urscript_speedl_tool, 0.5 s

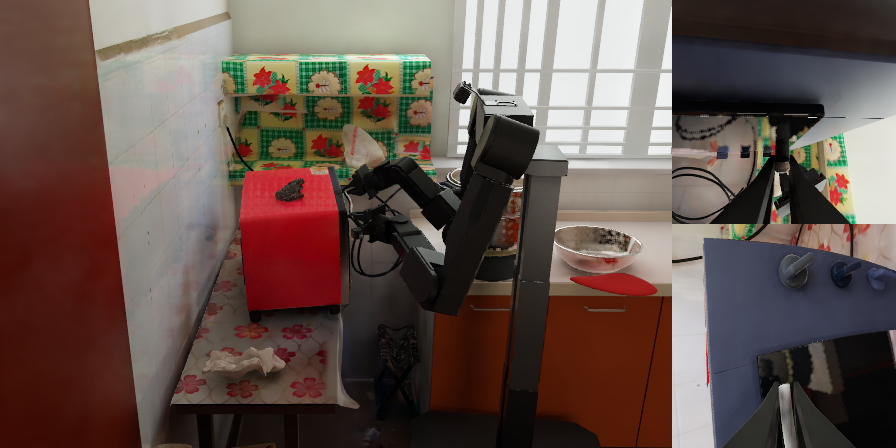R 34 649 2095, -77 46 44, 46 88 -10, 11. L 54 657 1867, -73 -2 68, -2 -100 -5, 10. Camera 949, 0 34 94, 100 0 0

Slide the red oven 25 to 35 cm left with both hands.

speedl(in_tool([0.023, 0.029, 0.001, -0.06, 0.05, 0.01]), a=5) # right
rq_move(255) # right
speedl(in_tool([0.016, -0.014, 0.006, 0.03, 0.03, 0.03]), a=5) # left
rq_move(255) # left
